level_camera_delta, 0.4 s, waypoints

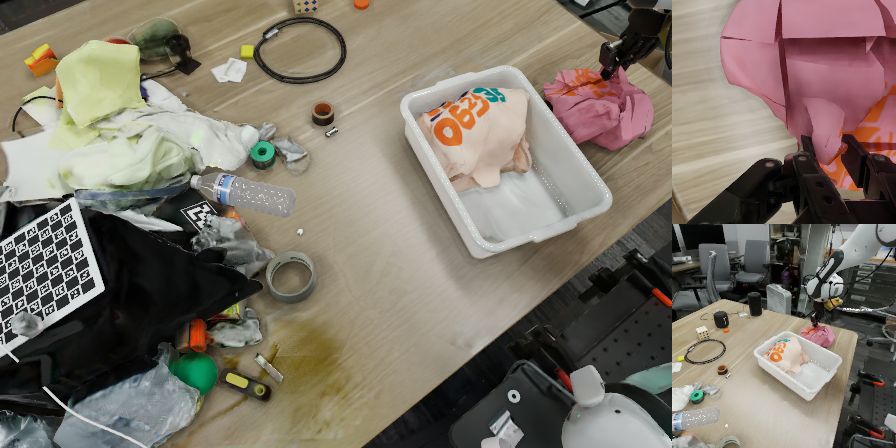R 567 709 707, 0 100 -3, -93 -1 -37, 25. Camera 794, 0 89 45, 100 0 0

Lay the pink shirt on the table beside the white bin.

R504504509502499499541
